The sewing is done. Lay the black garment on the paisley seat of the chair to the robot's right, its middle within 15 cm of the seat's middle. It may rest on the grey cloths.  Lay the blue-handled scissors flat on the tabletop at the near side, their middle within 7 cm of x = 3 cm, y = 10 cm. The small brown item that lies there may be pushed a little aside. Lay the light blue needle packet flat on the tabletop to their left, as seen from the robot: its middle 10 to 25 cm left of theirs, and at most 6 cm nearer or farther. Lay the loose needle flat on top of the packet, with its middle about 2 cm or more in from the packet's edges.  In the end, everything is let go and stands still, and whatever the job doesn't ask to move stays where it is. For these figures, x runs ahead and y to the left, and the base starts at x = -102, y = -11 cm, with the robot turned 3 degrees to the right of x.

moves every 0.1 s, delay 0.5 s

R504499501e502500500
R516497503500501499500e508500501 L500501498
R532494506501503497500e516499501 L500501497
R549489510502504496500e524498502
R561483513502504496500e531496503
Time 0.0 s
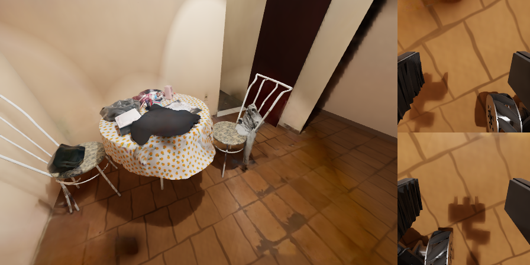C537 R602731273500598519600500499072e605624194 L390731264501597523600500496072e386618186 E500537

R574475517502504494500e539494505
R581466522503504493500e545490507
R584456528505504493500e550485508
R584444534506503493500e554480511
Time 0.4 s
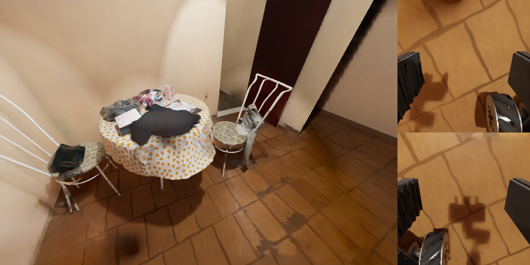C537 R611729274503598519600498496072e610624195 L390731264501597523600500496072e386618186 E500537

R580432539507500493500e556474514
R572421546508498494500e558468517
R559411551508495494500e557462522
R543402555509492494500e555456526
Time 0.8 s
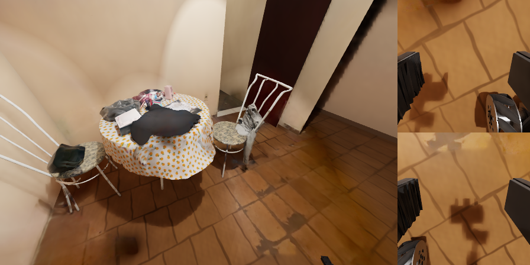C537 R642717282512597523599491489072e627620197 L390731264501597523600500496072e386618186 E500537

R523398557508489494500e551450531
R502397558507485494500e545446537
R479399556506481495500e538443541
R457405550504478496500e530441546
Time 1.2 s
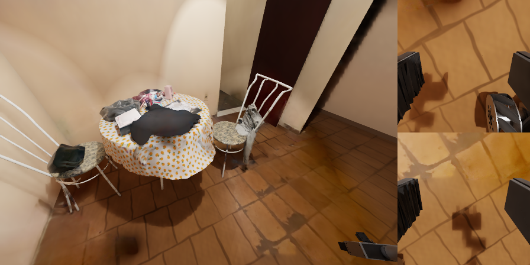C537 R673687298520593532598484488072e650609204 L390731264501597523600500496072e386618186 E500537

R438414541501476495500e521440551
R422425531499473495500e512440554
R409437518497471495500e502443556
R403452502494470495500e493447557
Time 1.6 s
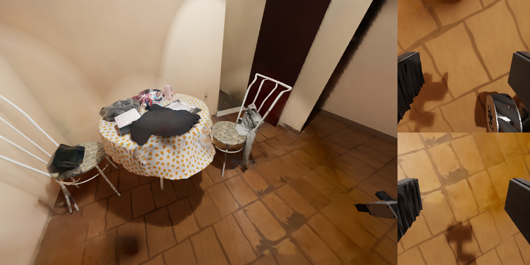C537 R680644322519587546597477504072e670588217 L390731264501597523600500496072e386618186 E500537

R401464488492469494500e484451557
R403475474490469493500e477457556
R410486463489469493500e471464554
R420491455489470493500e467469549
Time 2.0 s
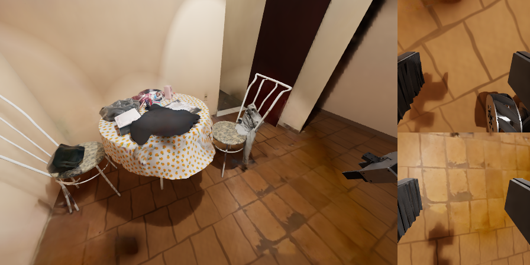C537 R652609337506586550588472538072e678563238 L390731264501597523600500496072e386618186 E500537

R431496449488472493500e463475545
R443499448489473493500e462481541
R455501446489475492500e462486536
R466502449490478492500e463489531
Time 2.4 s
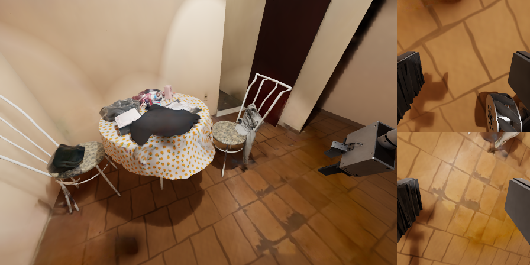C537 R611595330493592538559474576072e672543262 L389731264501597523600500496072e386618186 E500537

R475502455491481494500e468493524
R481501461492483495500e471496520
R487501470494487496500e477498515
R492501478496490497500e482499511
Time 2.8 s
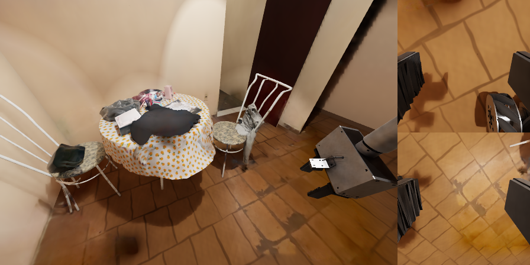C537 R583593309492598517521485597072e658533280 L389731264501597523600500496072e386618186 E500537

R496500488498495499500e491500505
R497500495e496500502
R498500499
hold
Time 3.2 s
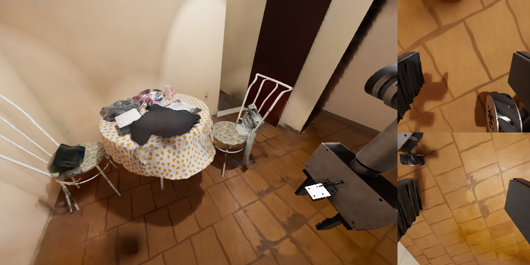C537 R573594290498600503493497600072e645530290 L389731264501597523600500496072e386618186 E500537

hold
hold
B504497503
B508495507
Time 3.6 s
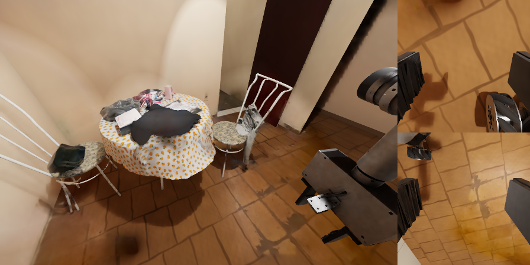C537 R572594286500600500486500599072e641530293 L389731264501597523600500496072e386618186 E500537

B512492510
B515490511
B517490512
B517490512
B517490513
B517489513
B516489513
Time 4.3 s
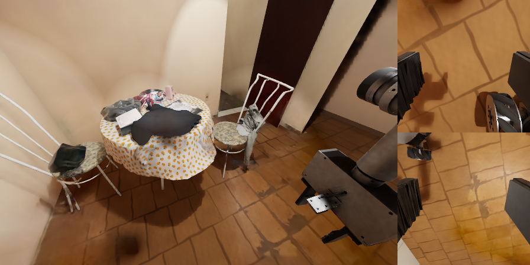C537 R572594286500600500486500599072e641530293 L389731264501597523600500496072e386618186 E500537

B516489513
B516490513
B516490513
B517490513
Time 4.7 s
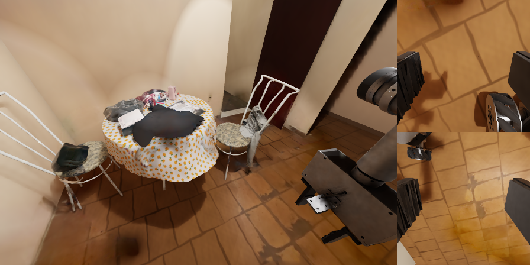C537 R572594286500600500486500599072e641530293 L389731264501597523600500496072e386618186 E500537

B517489512
B517489512
B517489513
B516490513
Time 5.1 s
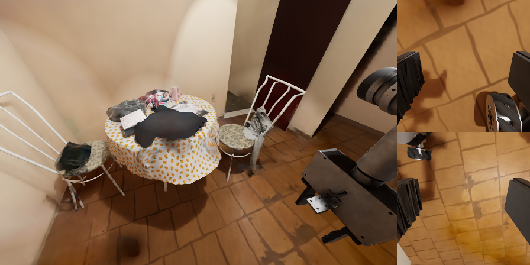C537 R572594286500600500486500599072e641530293 L389731264501597523600500496072e386618186 E500537

B516490513
B516490513
B516489512
B516489513
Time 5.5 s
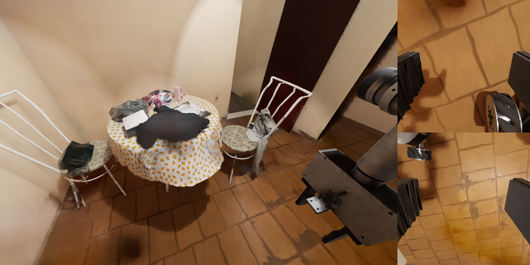C537 R572594286500600500486500599072e641530293 L389731264501597523600500496072e386618186 E500537

B517489513
B517489513
B517490512
B516490512
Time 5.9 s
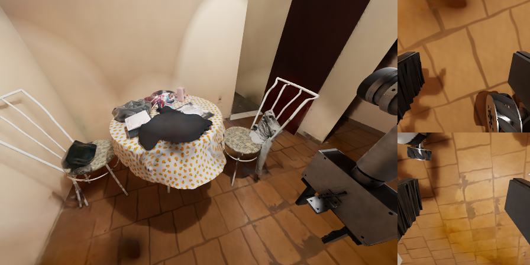C537 R572594286500600500486500599072e641530293 L389731264501597523600500496072e386618186 E500537

B516490513
B516489513
B516489513
B517489513
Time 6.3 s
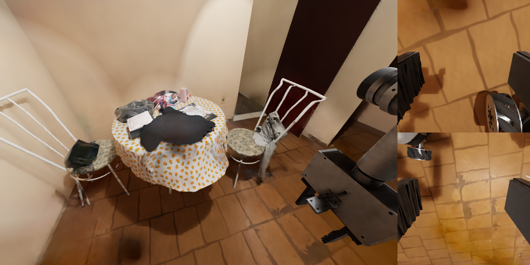C537 R572594286500600500486500599072e641530293 L389731264501597523600500496072e386618186 E500537

B517489513
B517489513
B516489512
B516489512
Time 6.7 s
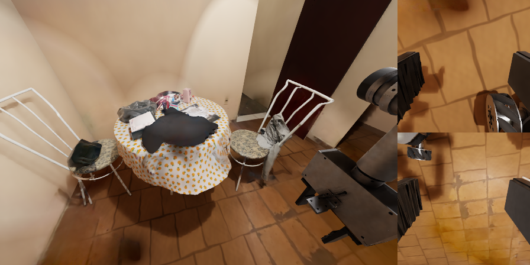C537 R572594286500600500486500599072e641530293 L389731264501597523600500496072e386618186 E500537

B516490512
B516490513
B516490513
B516489513
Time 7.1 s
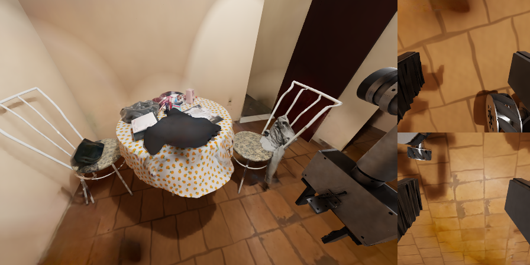C537 R572594286500600500486500599072e641530293 L389731264501597523600500496072e386618186 E500537

B516489513
B517489513
B517489513
B517489513
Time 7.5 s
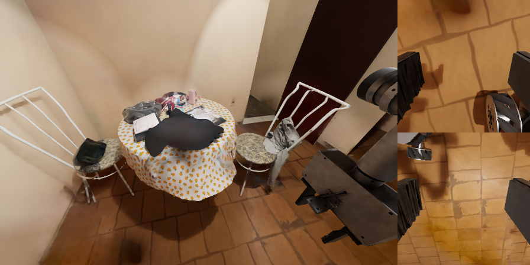C537 R572594286500600500486500599072e641530293 L389731264501597523600500496072e386618186 E500537

B516489513
B516489512
B516490512
B516490513
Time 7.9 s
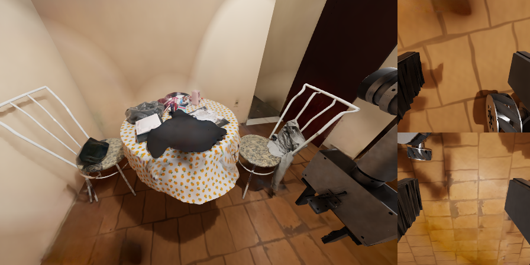C537 R572594286500600500486500599072e641530293 L389731264501597523600500496072e386618186 E500537

B516490513
B516489513
B516489513
B516489513
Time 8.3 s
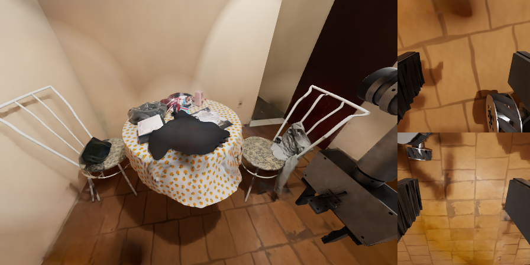C537 R572594286500600500486500599072e641530293 L389731264501597523600500496072e386618186 E500537

B517489513
B517489512
B517489512
B516489512
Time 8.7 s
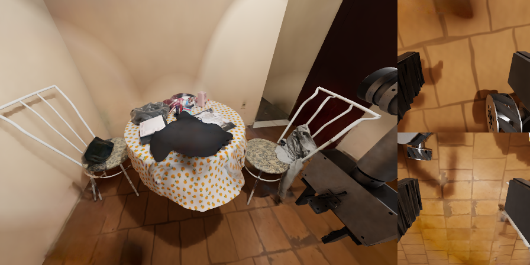C537 R572594286500600500486500599072e641530293 L389731264501597523600500496072e386618186 E500537

B516489513
B516489513
B516489513
B516489513
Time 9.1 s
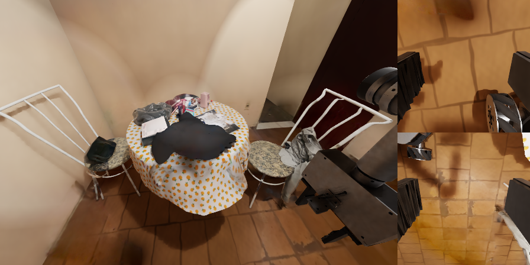C537 R572594286500600500486500599072e641530293 L389731264501597523600500496072e386618186 E500537

B516489513
B516490513
B516490513
B516490512
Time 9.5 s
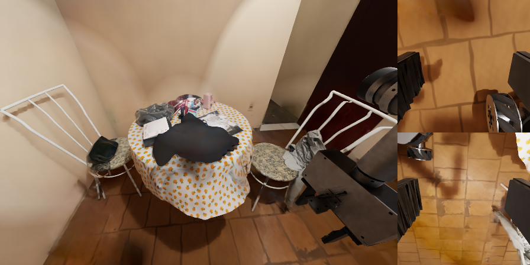C537 R572594286500600500486500599072e641530293 L389731264501597523600500496072e386618186 E500537

B516489512
B516489513
B516489513
B516489513
